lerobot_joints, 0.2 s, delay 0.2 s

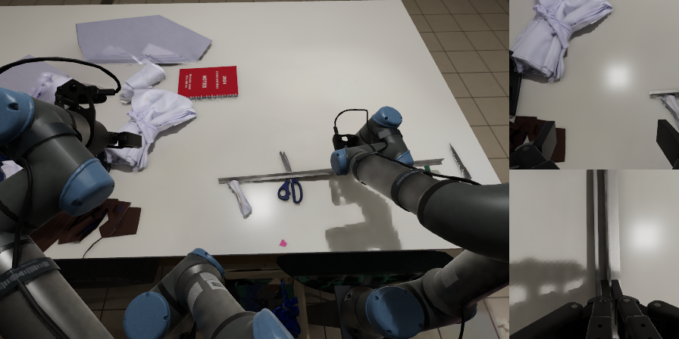R joints -81 -104 -120 -44 103 -84, 499 -295 54, 0 23 -97, 100 4 1, 4. L joints -45 -54 -110 -85 70 41, 376 364 415, 47 -2 -88, -1 -100 1, 88. Camera -4 41 949, 49 -1 -87, -3 -100 0
{"right_j1.pos": -80.6, "right_j2.pos": -103.7, "right_j3.pos": -120.0, "right_j4.pos": -44.4, "right_j5.pos": 103.4, "right_j6.pos": -83.6, "right_grip.pos": 4, "left_j1.pos": -45.4, "left_j2.pos": -54.4, "left_j3.pos": -110.1, "left_j4.pos": -85.2, "left_j5.pos": 70.3, "left_j6.pos": 40.5, "left_grip.pos": 100}

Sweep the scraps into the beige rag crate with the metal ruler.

{"right_j1.pos": -79.7, "right_j2.pos": -100.7, "right_j3.pos": -122.4, "right_j4.pos": -45.2, "right_j5.pos": 102.6, "right_j6.pos": -85.4, "right_grip.pos": 0, "left_j1.pos": -45.4, "left_j2.pos": -54.4, "left_j3.pos": -110.1, "left_j4.pos": -85.2, "left_j5.pos": 70.3, "left_j6.pos": 40.5, "left_grip.pos": 100}
